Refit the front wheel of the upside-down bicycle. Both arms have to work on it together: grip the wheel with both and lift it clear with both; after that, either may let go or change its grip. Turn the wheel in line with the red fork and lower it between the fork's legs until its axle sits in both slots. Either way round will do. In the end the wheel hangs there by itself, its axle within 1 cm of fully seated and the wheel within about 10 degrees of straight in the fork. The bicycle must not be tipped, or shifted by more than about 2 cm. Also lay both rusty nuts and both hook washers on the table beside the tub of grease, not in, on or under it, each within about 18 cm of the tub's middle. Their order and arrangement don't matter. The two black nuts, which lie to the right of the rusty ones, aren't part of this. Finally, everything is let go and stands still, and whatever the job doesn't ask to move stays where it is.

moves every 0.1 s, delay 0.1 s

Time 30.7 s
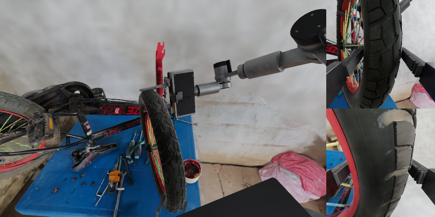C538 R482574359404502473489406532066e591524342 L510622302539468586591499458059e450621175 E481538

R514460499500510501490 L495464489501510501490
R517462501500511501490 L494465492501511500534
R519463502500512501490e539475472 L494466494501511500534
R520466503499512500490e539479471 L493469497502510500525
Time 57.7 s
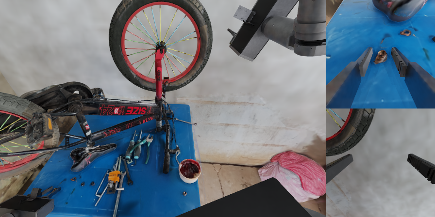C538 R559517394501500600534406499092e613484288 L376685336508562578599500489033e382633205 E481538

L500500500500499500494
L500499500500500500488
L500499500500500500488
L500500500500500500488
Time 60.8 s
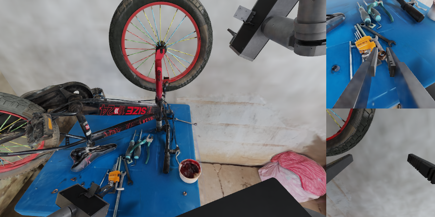C538 R559517394501500600534406499092e613484288 L448669331538562569588499453014e408639210 E481538

L562504502501510500500
L563505502500510500500
L563504502500510500500
L563505501500510500500
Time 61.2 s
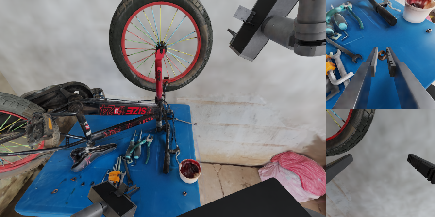C538 R559517394501500600534406499092e613484288 L476672331548562562580499439014e418639217 E481538

L562506502500510500500
L561507502500510500500
L554509505500508500500
L545514506500507500500
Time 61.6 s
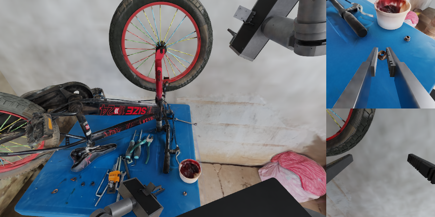C538 R559517394501500600534406499092e613484288 L502676332556562554570500428014e427636226 E481538

L533516508501504500500
L522517510500502500500
L513514508
L506511506e509495504
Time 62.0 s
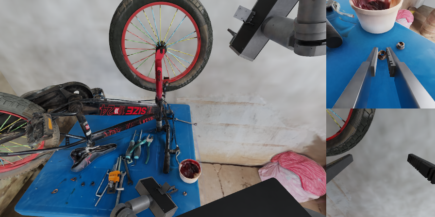C538 R559517394501500600534406499092e613484288 L515683335559562551565500424014e434632233 E481538

L503507503e507497499
L501502501
L500501500500500500520
L500500500500500500520
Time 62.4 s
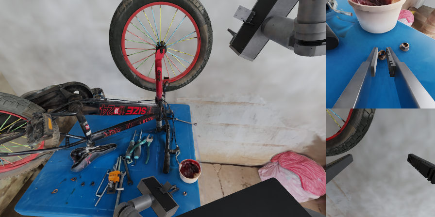C538 R559517394501500600534406499092e613484288 L516685337560562551565500424018e436631235 E481538

L500500500500500500512
hold
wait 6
L498495498
L496491496
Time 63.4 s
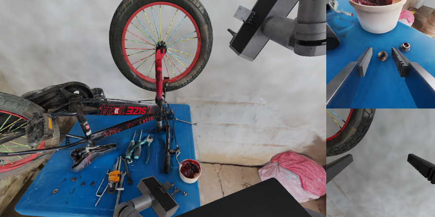C538 R559517394501500600534406499092e613484288 L516685337559562551565500424033e435631234 E481538

L488486495500498500500
L482481494
L469481495500494500500
L457480498500490500500e494507475
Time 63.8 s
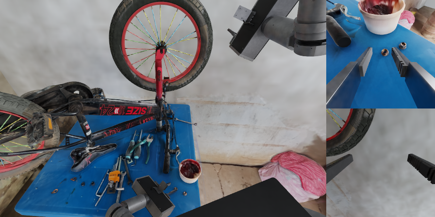C538 R559517394501500600534406499092e613484288 L510678335558562553568500426033e433633230 E481538

L447484501500488500500
L440490504500486500500
L438491505500485500500
L437490506500484500500
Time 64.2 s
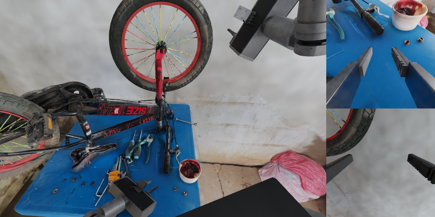C538 R559517394501500600534406499092e613484288 L486672336547562563580500440033e430636220 E481538

L437492505500484500500
L438492505500485500500
L437495503500485500500
L437497502500485500500
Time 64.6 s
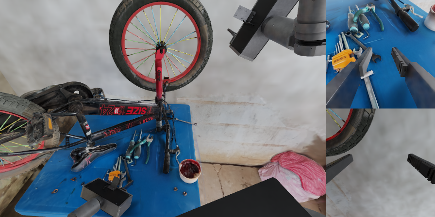C538 R559517394501500600534406499092e613484288 L459669338531562573592500461033e428637213 E481538

L436501501500485500500
L437503499500485500500
L436504498500485500500
L436504498500485500500
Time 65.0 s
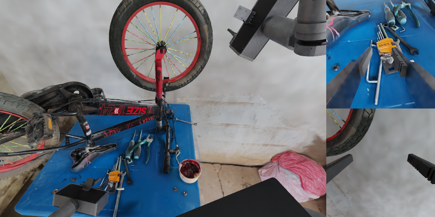C538 R559517394501500600534406499092e613484288 L431670338513562577599500483033e426638209 E481538

L438505498500485500500
L438505499501485500500
L447508503501488500500e488501504
L457511506500491500500e487501508
